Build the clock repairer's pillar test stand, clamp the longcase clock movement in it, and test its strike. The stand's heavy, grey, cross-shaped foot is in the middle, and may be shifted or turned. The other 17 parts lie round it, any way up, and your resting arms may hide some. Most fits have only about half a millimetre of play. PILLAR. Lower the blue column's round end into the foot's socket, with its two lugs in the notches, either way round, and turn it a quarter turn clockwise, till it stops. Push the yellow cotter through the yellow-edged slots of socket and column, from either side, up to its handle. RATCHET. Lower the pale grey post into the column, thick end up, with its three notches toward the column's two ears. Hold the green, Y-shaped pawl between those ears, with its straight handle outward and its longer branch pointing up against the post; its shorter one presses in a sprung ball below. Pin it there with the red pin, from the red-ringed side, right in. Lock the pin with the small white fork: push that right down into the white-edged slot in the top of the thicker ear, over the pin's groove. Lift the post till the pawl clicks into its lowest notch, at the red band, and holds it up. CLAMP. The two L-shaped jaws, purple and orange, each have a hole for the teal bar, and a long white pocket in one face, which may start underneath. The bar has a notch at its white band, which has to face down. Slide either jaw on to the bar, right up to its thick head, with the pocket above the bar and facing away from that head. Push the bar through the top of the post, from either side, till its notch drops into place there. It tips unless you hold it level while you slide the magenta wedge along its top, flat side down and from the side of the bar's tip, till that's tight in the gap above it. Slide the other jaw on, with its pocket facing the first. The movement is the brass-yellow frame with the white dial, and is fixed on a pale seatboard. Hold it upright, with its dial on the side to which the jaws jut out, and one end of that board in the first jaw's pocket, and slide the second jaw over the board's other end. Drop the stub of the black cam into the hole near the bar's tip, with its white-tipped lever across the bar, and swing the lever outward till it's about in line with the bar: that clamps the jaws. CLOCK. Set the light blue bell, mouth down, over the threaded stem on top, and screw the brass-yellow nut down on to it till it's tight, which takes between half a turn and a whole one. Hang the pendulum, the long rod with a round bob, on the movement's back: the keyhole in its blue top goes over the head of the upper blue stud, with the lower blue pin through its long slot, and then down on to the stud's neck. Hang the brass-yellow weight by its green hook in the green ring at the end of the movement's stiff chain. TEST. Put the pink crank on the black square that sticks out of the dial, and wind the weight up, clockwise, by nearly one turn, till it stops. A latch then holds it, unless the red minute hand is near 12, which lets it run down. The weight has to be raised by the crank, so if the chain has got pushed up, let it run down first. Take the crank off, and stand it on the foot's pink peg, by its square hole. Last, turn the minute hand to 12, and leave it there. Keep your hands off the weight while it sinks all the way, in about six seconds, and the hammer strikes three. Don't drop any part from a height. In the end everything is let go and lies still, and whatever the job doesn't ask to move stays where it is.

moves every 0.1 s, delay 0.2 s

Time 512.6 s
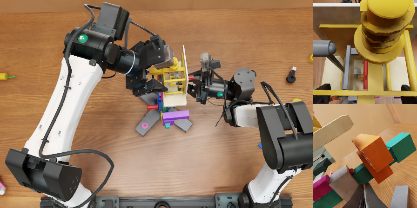C570 R513682336402500518515552584002 L505654326575566503507496400076

R499501502
hold
hold
hold
hold
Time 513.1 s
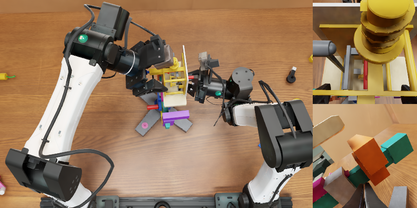C570 R512682337402500519516553583002 L505654326575566503507496400076

R496501498501498500500
R492500498503497500500
R491500498503497500500
R492498498504498500500
R493498499504499500500
R494498500504499500500
R495498501503500500500
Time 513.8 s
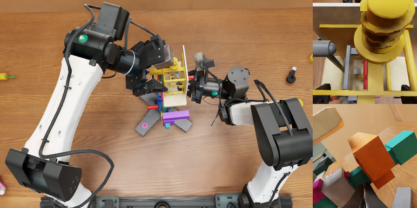C570 R509683336401500516514553584002 L505654326575566503507496400076

R496498502
R498498503
R499499504
R500500506
R500500507
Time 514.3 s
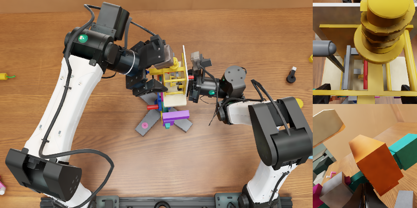C570 R507683336401500515513552584002 L505654326575566503507496400076

R501500507
R501500507
R501500508
R502500508
R502499508
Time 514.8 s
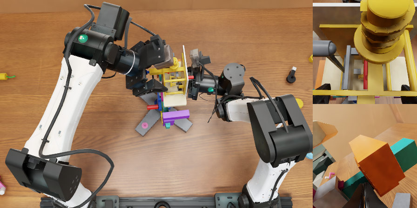C570 R507683339401500515513552584002 L505654326575566503507496400076

R502500508
R502500505
R503500503
R503499502
R503499501
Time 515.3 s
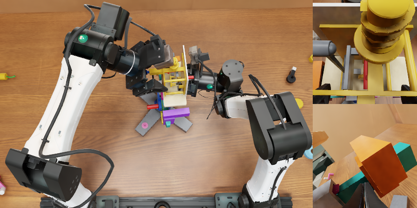C570 R506683341401500515513552584002 L505654326575566503507496400076

R502499501
R502499501
R502499501
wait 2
R502500501
hold
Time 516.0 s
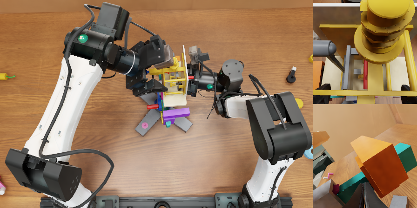C570 R506683341401500515513551585002 L505654326575566503507496400076

R502500501
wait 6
R502500497 L499502502501498500490
R505500494498499499500 L499503503502497499490
R511500494 L498503503502496499490
R517498493 L496500501502495499490
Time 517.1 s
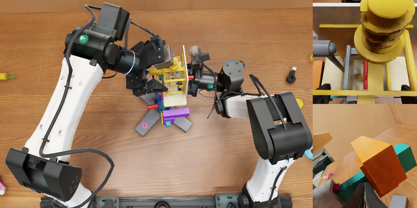C570 R507683341401500515513551585002 L505655327575566503507497400076

R522496492 L497496499502496499490
R523496489 L496494499502497500490
R525496486500497500500 L497494500502497500490
R524494484500496500500 L497494500
R521493483501496500500 L497494500
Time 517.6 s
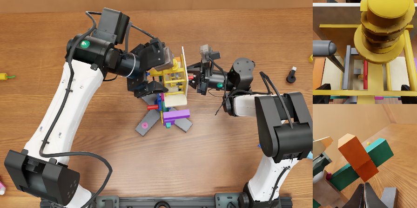C570 R515684344402501518516553583002 L505657327575566506510497401076

R513493484502496500500 L497494500
R509494484502496500500 L498495500
R508495484501496500500 L498497500
R508494485501496500500
R508494486501497500500
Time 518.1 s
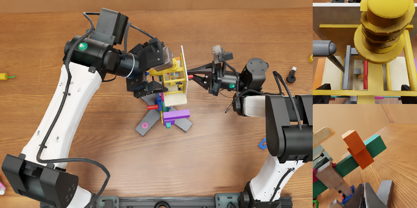C570 R524684343402501517515553583002 L505656327575565508511499401076

R507493486501497500500
R506494486501497500500
R506494486501497500500
R503494487501497500500
R501494487502497500500
